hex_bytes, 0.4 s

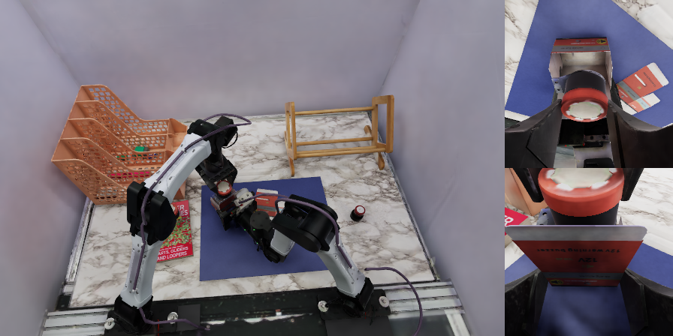R -95 898 459, -65 6 76, 76 1 65, 81. L -111 812 484, -4 100 8, 79 -1 61, 50. Camera 934, -1 83 56, 100 2 0

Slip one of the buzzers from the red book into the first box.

80080080080080080035F7DD7D38868477F27E4919
